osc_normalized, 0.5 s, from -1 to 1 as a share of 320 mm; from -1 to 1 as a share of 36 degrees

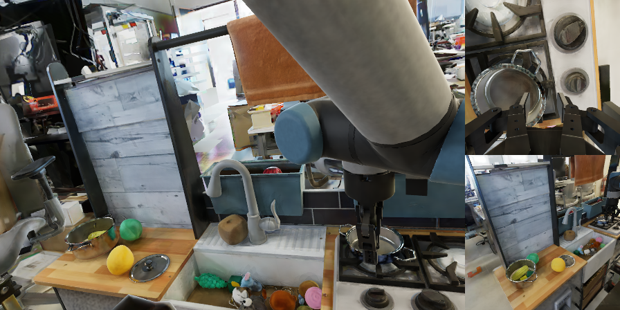R 647 -303 77, 0 0 -100, -99 14 0, 36. Camera 179 -294 428, 86 41 -30, 37 -91 -19

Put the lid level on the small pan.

[-0.054, 0.000, 0.073, 0.000, 0.000, 0.000, 0.16]
